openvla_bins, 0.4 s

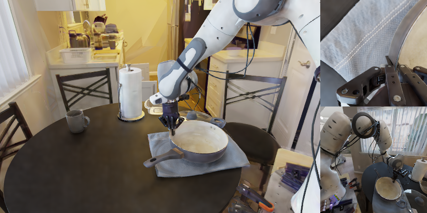R 61 127 1005, 10 92 37, 87 9 -48, 5. Camera 600, -1 -91 -42

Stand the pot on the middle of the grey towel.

129 135 131 127 126 127 1
